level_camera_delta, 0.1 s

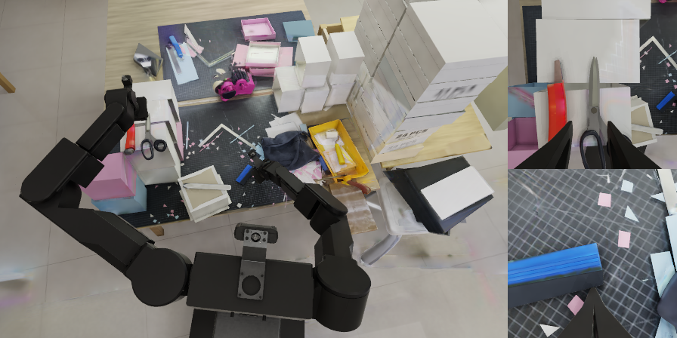R 30 1252 627, -37 85 39, 73 1 69, 0. L -377 855 634, -5 94 34, 99 -1 15, 34. Camera 1266, 1 89 46, 100 -2 0

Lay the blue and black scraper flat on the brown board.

R485500516500504500500 L500500500500500500501
